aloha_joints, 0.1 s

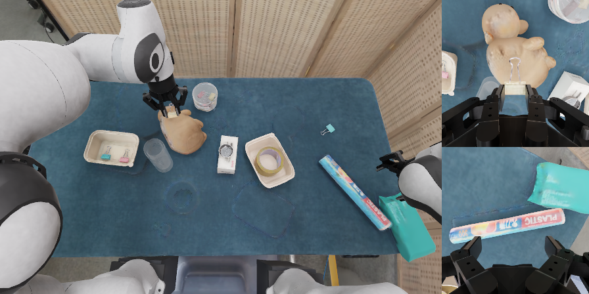R joints 23 -26 -62 -152 -32 134 5, 324 -492 174, 0 0 -100, -89 -46 0, 85. L joints 11 12 -18 -119 -2 118 -66, 518 170 190, -21 -8 -97, 26 -97 2, 28. Camera 139 -8 856, 37 2 -93, 5 -100 0
[0.185, 0.202, -0.310, -2.073, -0.044, 2.061, -1.144, 0.33, 0.393, -0.449, -1.079, -2.649, -0.565, 2.339, 0.087, 1.00]

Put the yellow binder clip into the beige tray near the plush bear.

[0.225, 0.151, -0.277, -2.128, -0.014, 2.065, -1.031, 0.00, 0.393, -0.449, -1.079, -2.649, -0.565, 2.339, 0.087, 1.00]
